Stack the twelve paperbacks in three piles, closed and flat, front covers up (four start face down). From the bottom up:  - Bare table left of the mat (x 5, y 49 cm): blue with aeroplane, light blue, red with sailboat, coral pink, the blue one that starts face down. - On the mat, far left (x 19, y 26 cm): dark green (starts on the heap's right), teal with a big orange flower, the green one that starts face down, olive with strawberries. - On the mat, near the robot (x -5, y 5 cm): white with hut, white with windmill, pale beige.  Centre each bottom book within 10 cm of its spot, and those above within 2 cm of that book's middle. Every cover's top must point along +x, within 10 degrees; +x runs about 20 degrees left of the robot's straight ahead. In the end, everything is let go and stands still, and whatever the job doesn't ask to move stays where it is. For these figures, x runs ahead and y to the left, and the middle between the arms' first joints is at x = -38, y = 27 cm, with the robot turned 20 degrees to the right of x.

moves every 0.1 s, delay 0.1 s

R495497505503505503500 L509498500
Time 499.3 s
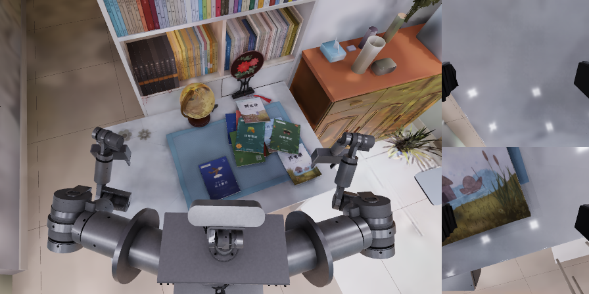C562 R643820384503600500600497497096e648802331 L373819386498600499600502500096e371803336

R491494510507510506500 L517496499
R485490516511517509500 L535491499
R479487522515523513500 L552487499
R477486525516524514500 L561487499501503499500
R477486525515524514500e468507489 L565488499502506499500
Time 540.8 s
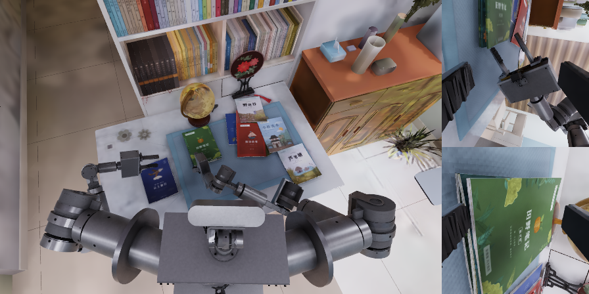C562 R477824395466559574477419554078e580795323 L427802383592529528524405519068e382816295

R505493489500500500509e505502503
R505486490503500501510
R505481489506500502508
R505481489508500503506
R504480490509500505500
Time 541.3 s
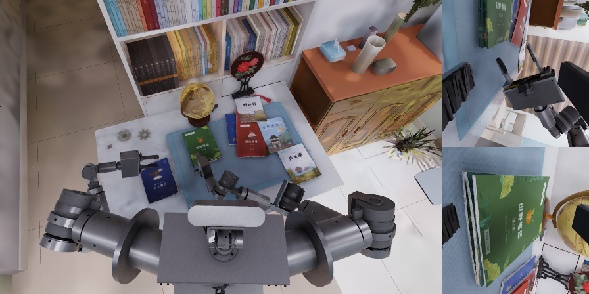C562 R479815389464549579481413545095e582798322 L427802383592529528524405519068e382816295

R502490495505500503500
hold
hold
hold
R508498501498502505500
R516496502495505511500
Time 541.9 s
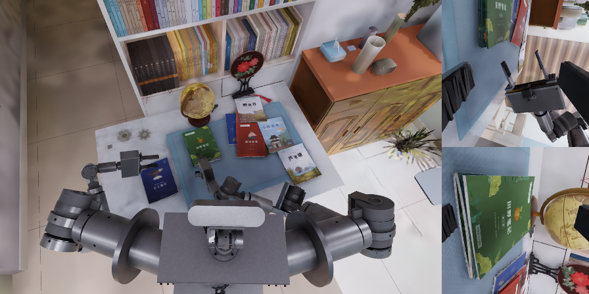C562 R481813389463546581486411544095e588801319 L427802383592529528524405519068e382816295

R534492503490509521500
R548488505486513530500
R556491508482515533500
R558488509481515535500
R559487512481516535500
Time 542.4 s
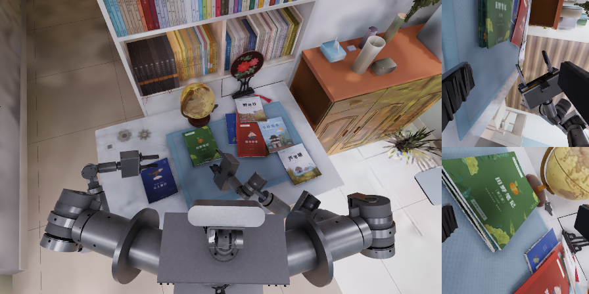C562 R509805392455544577552442563095e607810310 L427802383592529528524405519068e382816295

R558488514479516534500
R558489517479515533500
R558489520479514532500
R559496520480513527500
R560503518482511522500
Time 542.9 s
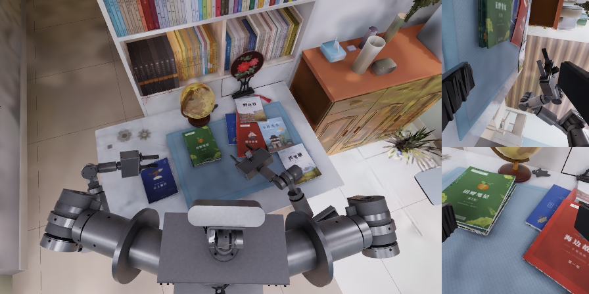C562 R537800400448544573583505556095e624814300 L427802383592529528524405519068e382816295

R562508514483510518500
R563510512483510516500e527500488
R562510508483510516500e525499486
R563511506482510516500
R563511502482511516500
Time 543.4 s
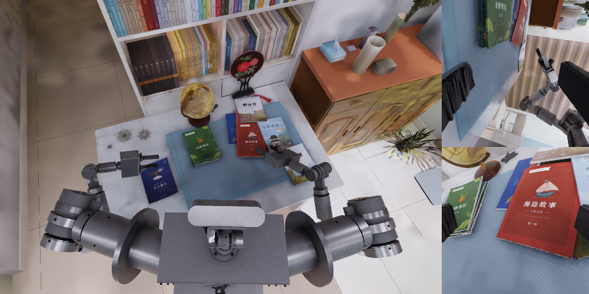C562 R574805404445550567580553527095e641814292 L427802383592529528524405519068e382816295

R563510498483511515500
R564511489483511515500
R565510482482512514500
R565511480481512514500
R565510481482512514500
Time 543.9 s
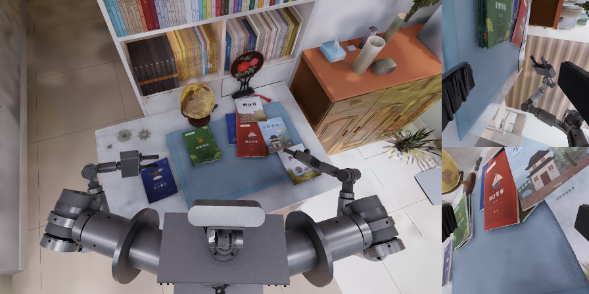C562 R606810397443555561564576491095e654811281 L427802383592529528524405519068e382816295

R563510464483511512500
R561509448484511512500
R543507457489508508500e509488457
R526506469493505504500e503491471
R512503485497502502500
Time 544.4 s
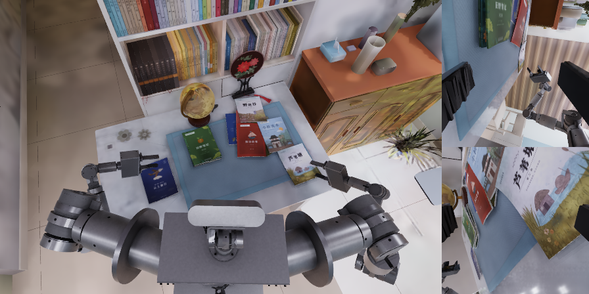C562 R632814376442559557545581462095e663805264 L427802383592529528524405519068e382816295

R503501497
hold
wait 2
R505505500502504502500
R509509500505508504500
R516517498509515508500
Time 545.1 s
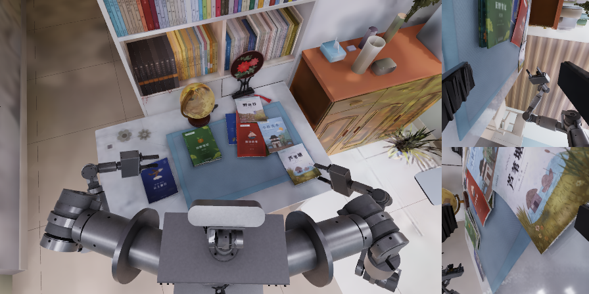C562 R636817376446552566538585464095e653804255 L427802383592529528524405519068e382816295

R522524497513521511500
R516521496509516509500
R510514497505510507500
R505506499503505503500
hold
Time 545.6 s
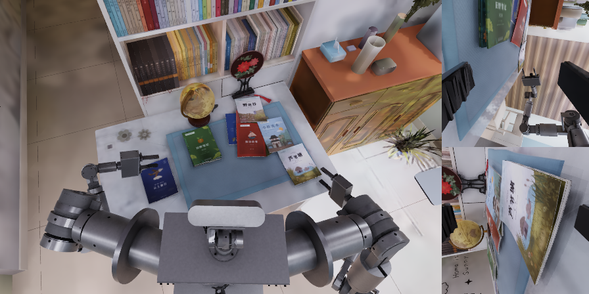C562 R643824375457536583520593469095e634804245 L427802383592529528524405519068e382816295

hold
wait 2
R499503503
R497507507
R496506508
R496503507
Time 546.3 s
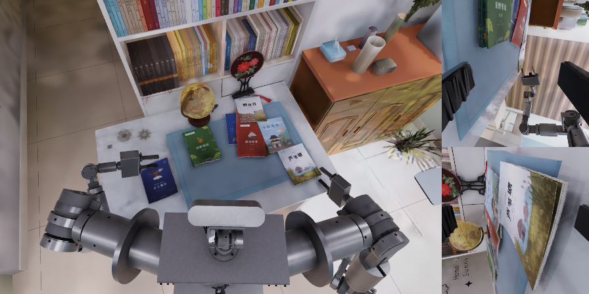C562 R642826377457536583520593469095e632805247 L427802383592529528524405519068e382816295

R496501507
R496500507
R495500508
R494500510
R497500505500500501484
